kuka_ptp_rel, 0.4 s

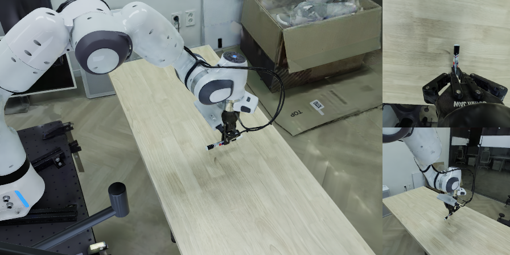R joints -10 49 10 -94 -11 142 3, 673 -9 56, -2 1 -100, -5 100 1, 14. Camera 177 -853 1045, 29 66 -69, 92 -40 0

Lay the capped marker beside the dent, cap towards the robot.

PTP_REL {A1 9.39, A2 -1.92, A3 -8.90, A4 -3.45, A5 10.69, A6 1.91, A7 38.55}
GRIP(0.0)
